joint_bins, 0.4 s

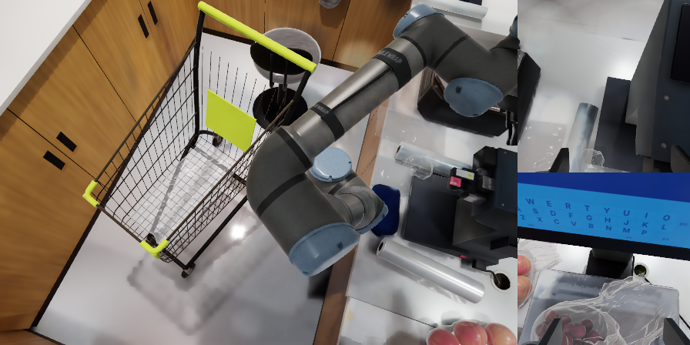R joints -71 -54 -112 -76 81 16, 380 -385 411, 48 1 -88, 1 -100 0, 87. L joints -40 -53 -111 -86 71 40, 366 419 408, 46 3 -89, 9 -100 1, 88. Camera -113 -96 1048, -9 39 -92, 97 23 0

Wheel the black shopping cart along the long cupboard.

128 128 128 128 128 128 254 185 124 134 116 138 114 255
